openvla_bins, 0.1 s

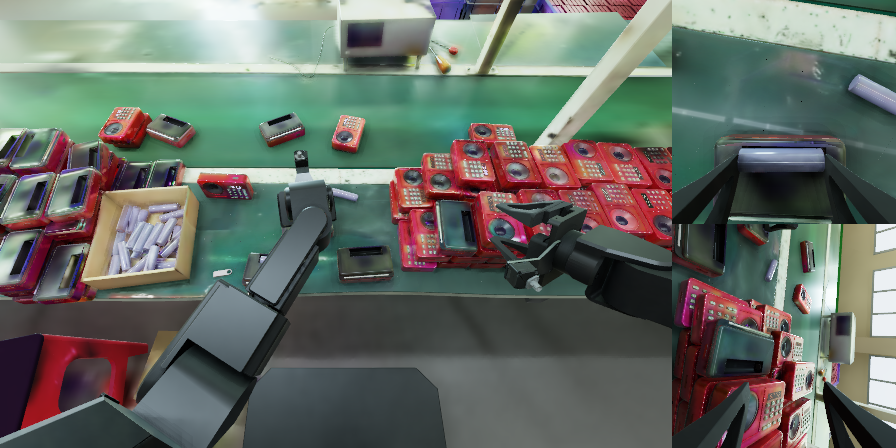R 261 1 470, -48 -37 79, -10 -88 -47, 57. L -65 -28 657, -12 8 99, 98 -13 13, 64. Base. Camera 605, 0 -50 -86

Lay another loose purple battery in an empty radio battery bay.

128 128 128 128 128 128 147 128 128 128 128 128 128 60 128 128 128
